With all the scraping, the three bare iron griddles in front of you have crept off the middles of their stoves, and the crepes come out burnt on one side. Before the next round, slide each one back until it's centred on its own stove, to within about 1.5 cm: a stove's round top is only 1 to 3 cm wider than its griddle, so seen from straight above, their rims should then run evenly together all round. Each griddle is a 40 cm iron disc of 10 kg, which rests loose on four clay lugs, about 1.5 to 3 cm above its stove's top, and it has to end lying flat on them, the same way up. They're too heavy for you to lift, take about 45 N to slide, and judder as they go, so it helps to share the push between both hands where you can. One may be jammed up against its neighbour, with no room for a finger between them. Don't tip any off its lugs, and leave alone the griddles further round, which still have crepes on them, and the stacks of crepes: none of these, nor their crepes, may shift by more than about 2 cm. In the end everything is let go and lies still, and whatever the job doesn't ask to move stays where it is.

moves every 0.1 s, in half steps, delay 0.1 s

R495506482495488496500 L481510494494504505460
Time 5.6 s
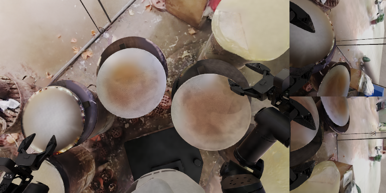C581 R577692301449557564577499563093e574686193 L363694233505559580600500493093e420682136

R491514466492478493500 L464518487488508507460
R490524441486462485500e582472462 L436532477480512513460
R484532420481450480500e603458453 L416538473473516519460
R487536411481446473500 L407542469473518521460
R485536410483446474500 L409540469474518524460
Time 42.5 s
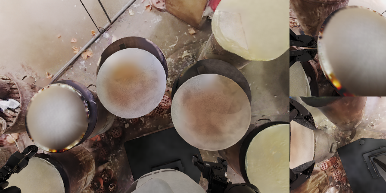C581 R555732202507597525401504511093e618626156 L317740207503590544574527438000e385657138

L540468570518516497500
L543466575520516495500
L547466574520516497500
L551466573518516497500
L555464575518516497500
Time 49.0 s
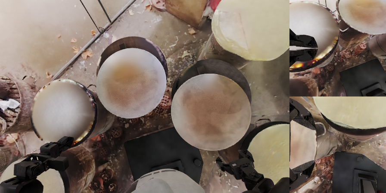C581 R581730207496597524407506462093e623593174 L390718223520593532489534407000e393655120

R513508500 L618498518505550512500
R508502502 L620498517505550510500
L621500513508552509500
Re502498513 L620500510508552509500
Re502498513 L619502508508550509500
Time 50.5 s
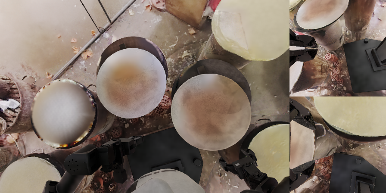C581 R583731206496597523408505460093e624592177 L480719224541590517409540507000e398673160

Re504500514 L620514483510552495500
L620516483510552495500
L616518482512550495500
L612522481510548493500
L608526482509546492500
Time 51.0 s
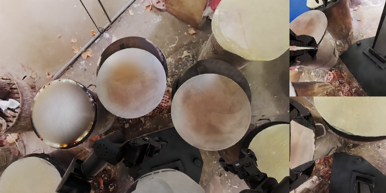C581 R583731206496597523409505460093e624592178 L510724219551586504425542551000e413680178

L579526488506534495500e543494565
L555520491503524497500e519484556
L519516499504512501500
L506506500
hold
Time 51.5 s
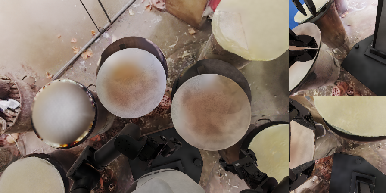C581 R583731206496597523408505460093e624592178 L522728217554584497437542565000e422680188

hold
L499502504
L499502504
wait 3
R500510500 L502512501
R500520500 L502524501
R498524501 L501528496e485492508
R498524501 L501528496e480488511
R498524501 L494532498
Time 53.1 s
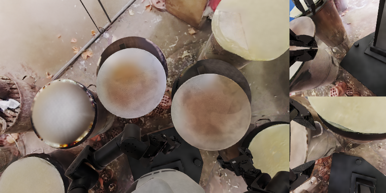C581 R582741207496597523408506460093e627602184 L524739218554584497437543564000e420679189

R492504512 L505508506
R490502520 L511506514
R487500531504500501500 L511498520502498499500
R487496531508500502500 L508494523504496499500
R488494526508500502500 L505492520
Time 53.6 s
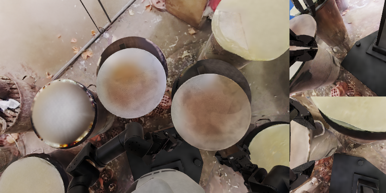C581 R581741212496597525408506461093e628605186 L525740221554584498436542565000e421678192

R488492526508500502500 L505488524504496499500
R485490537510500503500 L506486535507492498500
R485490537510500503500 L507486533507492496500e493492510
R483488543512500503500 L509482540509492496500e492490514
R480486553513500504500 L509480546509492496500
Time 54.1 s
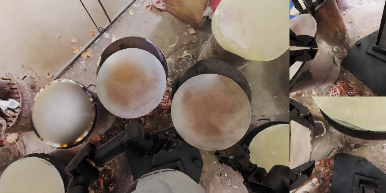C581 R581741212496597525408507461093e628605186 L525740221553585499436541565000e421678192

R481486557513498504500 L510480551509492496500
R483486559513498504500 L511480555507492496500
R483486564513500504500 L512480558507492496500
R485486564513500504500 L512478558509492496500
R500500500500500500500 L500500500500500500500
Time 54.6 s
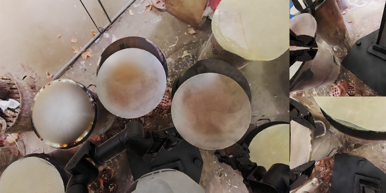C581 R580741213496597523408506461093e628605187 L525740222553585498436541565000e421677194

L500500500
R499498504 L501496504
R499500504 L501496504
R499500504 L501498504
R499500504 L501498504
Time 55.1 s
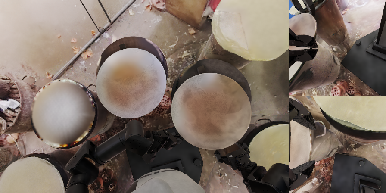C581 R580741213496597524408506461093e628605187 L525740222553585498436541565000e421677194

R499498504 L501496504
R495496515504500501500 L502494513504498499500
R488494528506500502500 L506490521505496497500
R485492537510500503500 L511486528507494498500
R480488546512498503500 L513484535507494496500
R477486558515500505500 L516480544510492495500
R479486558515500505500 L514478544507492496500
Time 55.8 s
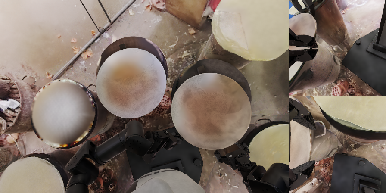C581 R580742213497597524408507461093e628606187 L525740222553585499437540566000e421677194

R477482564517498507500 L513476550510490495500
R475480570519498508500 L513472554510490495500
R477482572519498506500 L513472556510490495500e492486519
R480482569517498505500 L514472552508492494500e494484521
R476482574517498505500e501508504 L515474548506492493500
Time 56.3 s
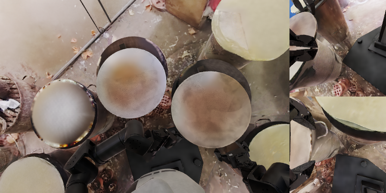C581 R580741215496597526408507461093e628606187 L525740225552585501435539566000e421676196

R479484571515498505500 L516474553506492493500
R467480599519498506500e502514513 L517474555508492494500
R473482579515500505500 L516474559510492495500
R476482574517498505500 L516472551509492492500
R478482569517498507500 L519472543507494492500
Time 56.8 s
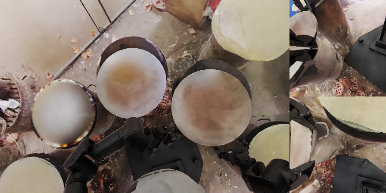C581 R580741218497597526408508462093e628607188 L524740229552585502435538565000e420674198

R479482565515498506500 L517474541504494493500
R480482567515498506500 L519474543506494493500e500486521
R482482570515498505500 L518474545506494493500e500484523
R484482568515498505500 L517474542506494493500
R483482566513498504500 L515474540506494493500
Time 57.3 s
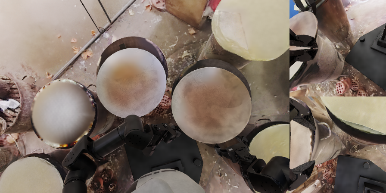C581 R581741221496596526408507461093e628607188 L524739232552585502435539565000e420672200

R485482564513498504500 L518476539506496493500
R485482566515498505500 L517476541506496495500
R482480576517498505500 L519476543506494495500
R485482573515498505500 L518476547508494494500
R483482572515498505500 L515476548508494494500
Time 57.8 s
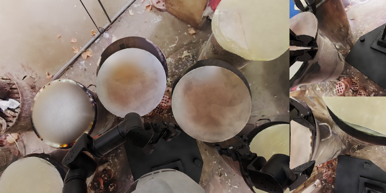C581 R581741223496597526408507461093e628607188 L524739234552585502435539565000e421671202

R484482570516498503500 L514476546506494493500
R484482568516498503500 L515476542506494493500e499484518
R484482568515498505500 L514476544506494495500e498484520
R486482569515498505500 L514476544506494495500
R486482569515498505500 L515478542508494494500
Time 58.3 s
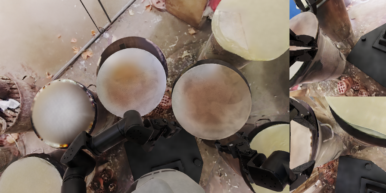C581 R581741226496596526408507461093e628608189 L524739238553585502435539565000e420669205

R487482567514500502500 L517478541508496494500
R487482567514500502500 L515478542506494493500
R488480569516498503500 L514478544506494495500
R490480570515498505500 L514476544506494495500
R490480570515500505500 L514476546507496496500
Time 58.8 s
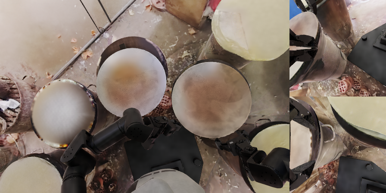C581 R581741229496597526408506461093e628608190 L524739240553585502435539565000e421668206

R490482570516500503500 L512476543508496494500e499482518
R490482568516500503500 L515476542506494493500e497482518
R490482564514498502500 L515478536506494493500
R487480571516500503500e502506509 L515478536506496495500
R488482569516500503500 L515476540506494495500
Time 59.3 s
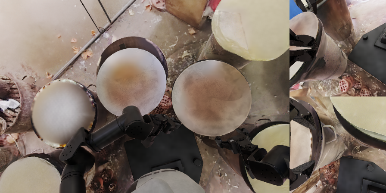C581 R582741230496597526408507460093e628609190 L524738242553585501435539565000e421666209

R483480578518500503500e500508513 L515476542508494494500
R485482573516500503500 L514476544508494494500
R487480571516500503500 L515476542506494493500
R481478578518500503500e500506515 L515476542506494493500
R482478584520498504500e501506517 L514476544508494494500
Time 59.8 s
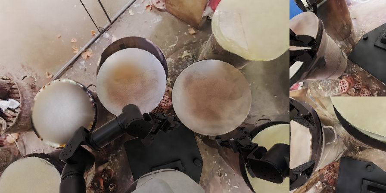C581 R582741231497597525408507461093e628609190 L523738243553585501436540565000e421665210

R482480576515498505500 L515476548509494496500
R482478582517500505500e501506511 L515474540507494496500e501484517
R484480577517500505500 L516474544508494494500e499482516
R472474602521500506500e500510521 L515474548508494494500
R473478592519500506500e501510523 L515474548508494494500
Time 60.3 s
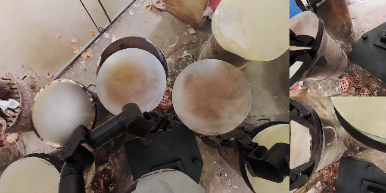C581 R583741232497597524408507461093e628609190 L523738245553585500436540565000e421663211

R476480581518498503500 L514474546508492494500
R459474619525498507500e502516530 L514474544510492495500
R473480579519498506500 L514474544510492495500
R458474607525498507500e501512525 L515474540509494492500
R472478575517498505500 L516474538509494492500
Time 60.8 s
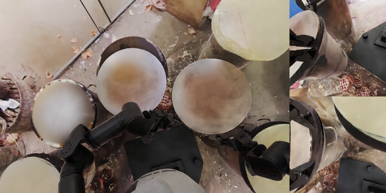C581 R584741229499597522408508461093e628610191 L522738246553585501435539566000e421663212

R452472613526498510500e500512527 L517474536508494494500
R466480573517498507500 L517474536506494493500
R500500500500500500500 L500500500500500500500
R500500500500500500500
R488498519 L501498502
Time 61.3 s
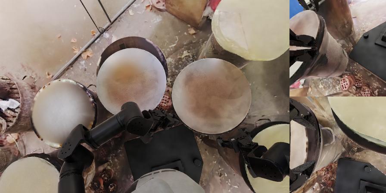C581 R583741232498597524408508461093e628609190 L522738247552585502435539566000e421663212

R496500507 L501498502
L503498503
L503498503
L501498502
R503480488 L495474496
R508460479 L486452490
R491426487 L471418493501496502500
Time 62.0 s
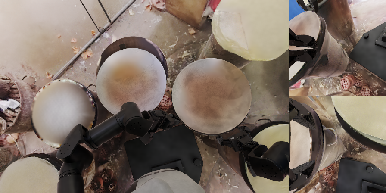C581 R584737231498597524408508461093e628608188 L522733246553585502435539565000e417661211

R475402499500498500500 L457398498502494507500
R432416520501494502500 L421416506505492510540
R405444526501494502500 L386448506506488514540
R381466528501492504500 L363478504503486518540
R378476527499492502500 L364486502504486516540
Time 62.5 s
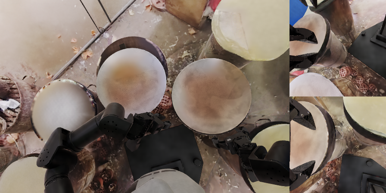C581 R567720234498597523409507460093e627607192 L500716246543590509425530560038e403654207

R374484524499492504500 L362496503504486516540
R375488522499490504500 L362502501503486518540
R380494519497490503500 L362510501503486518530
R381500521497492503500 L363514497501488517517e448484437
R383502524498492501500 L363524497501486517507e456490437
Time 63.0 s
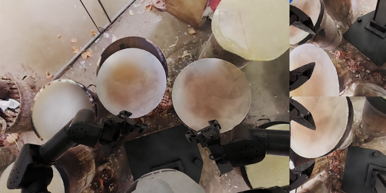C581 R537718240495598521411505455093e617621229 L465717247528594517415516551092e387647195

R381504523499492502500 L367532499502486515500
R380508525499492502500e383522614 L376546495500488515500
R383512524498492501500e378514597 L385554495499488516500
R386518527500494500500 L419554491499490512500
R386522527499494502500 L451546490498492508500
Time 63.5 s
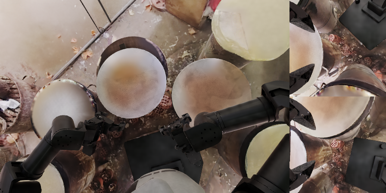C581 R506720247493598519413503450093e590630256 L437727249513597522409503541093e379645183

R392530520499494502500 L480528490
R398538522499496502500 L492512491
R428538512 L496506493
R456534508498498499500e447508510 L496506493
R481520501e473500507 L496506493
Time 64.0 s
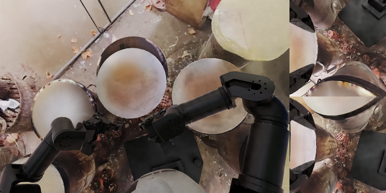C581 R485729251490598518415501447093e569634264 L434730249512597522408503539093e379646181

R496506501 L496506493
L498504493
L499502496
hold
hold
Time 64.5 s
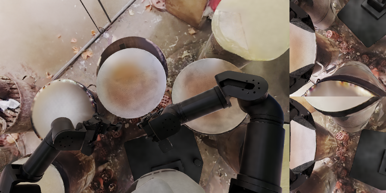C581 R484729251491598518415502447093e566635264 L434730248512597521408503539093e379647181

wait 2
R502518501500498500500 L503518497
R505534504500496500500 L504534495498500501500
R508544502 L508544494
R504544501 L506544500
R497536503 L509534505
R493528510 L509524511
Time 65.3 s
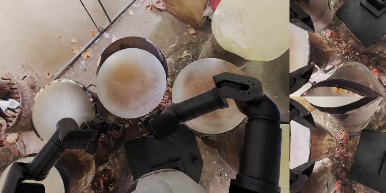C581 R484738252490598518416502445093e564637264 L434740247511597519408502539093e381650182

R491514516 L511512520
R491506518 L510504522
R489500518 L510498524
R486496519 L508496521
R492498512 L507496512
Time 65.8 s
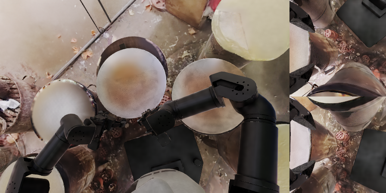C581 R482740256491598517416502445093e562638264 L437741252511597519408503539093e383651185

R496498505 L505498506
R497498503
R497498503
R497498503
R497498503
R497498503
R497498503
R497498503
R499498504
R499498504
R497496512504502501500 L500492515504498499500
R494494521508502502500 L501486525509498498500
R494492527510504503500 L501482534511496499500
R491488537509504505500 L504476543513496500500
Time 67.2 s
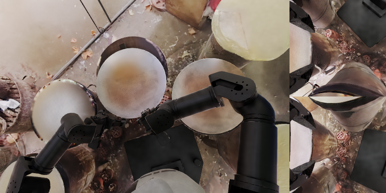C581 R482740256491598518416502445093e561638264 L437741252511597520408502539093e384652185

R489484545511506505500 L506472550513496498500
R488486549511506505500 L506472552513496498500
R489486551512504503500 L505472556513496498500
R491486554510504503500 L505470562514496496500e504498514
R489486557509506505500 L503474559513496498500
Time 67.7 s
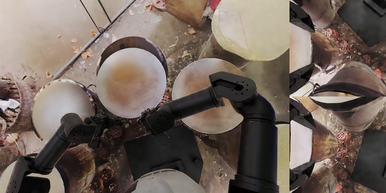C581 R482740257490598519417502445093e562638264 L436741254511597521408502539093e384652186

R490486555509506505500 L503472559513496498500
R491486552510506503500 L503472555511496497500
R491486554510506503500 L500472556511496497500
R491486554510506503500 L500474556513496500500
R492486554510506503500 L500474556513496500500
